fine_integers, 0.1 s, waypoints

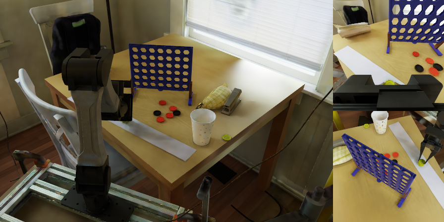R 398 129 27, 82 26 -51, 31 -95 0, 27. Camera -405 -364 726, 75 30 -59, 37 -93 0
39761,12867,2728,-25750,-4090,-14659,2728

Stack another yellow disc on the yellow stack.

40002,12862,2793,-25804,-3812,-14776,1158
